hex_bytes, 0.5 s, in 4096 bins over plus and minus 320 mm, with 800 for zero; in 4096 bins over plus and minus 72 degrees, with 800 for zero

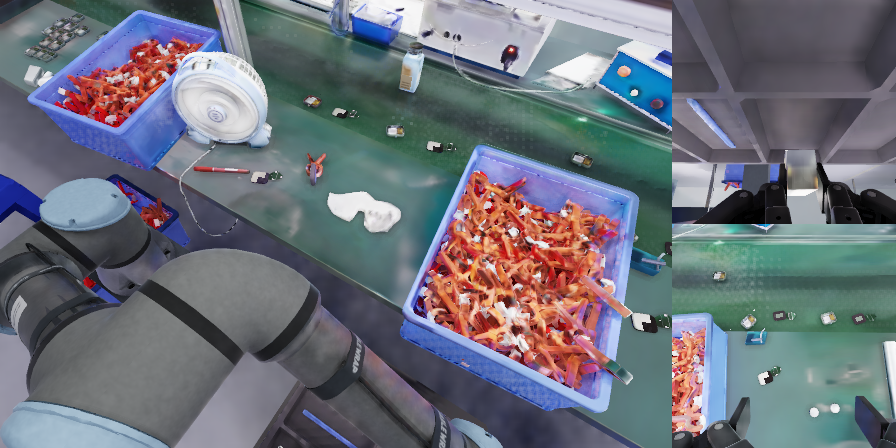R 630 289 143, 25 89 39, 85 -1 -53, 88. L -27 812 -24, -66 61 43, -54 0 -84, 26. Camera 698, 0 82 57, 100 0 0

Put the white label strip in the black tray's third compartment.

8008008008008008000008528007F0800800800FFF
